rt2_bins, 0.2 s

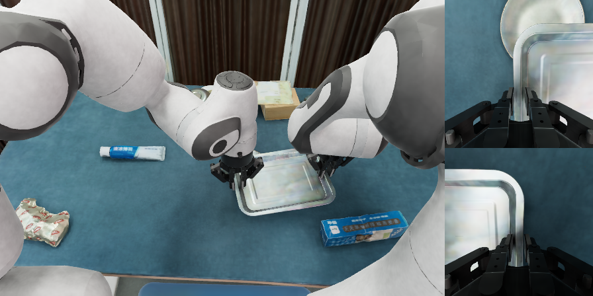R 431 -274 76, 2 0 -100, 22 -98 0, 16. L 385 -44 76, -2 -3 -100, 18 -98 3, 15. Camera -113 -39 819, 63 4 -77, 4 -100 -2

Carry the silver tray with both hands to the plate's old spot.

0 139 96 128 128 127 126 255 140 96 128 127 129 127 254
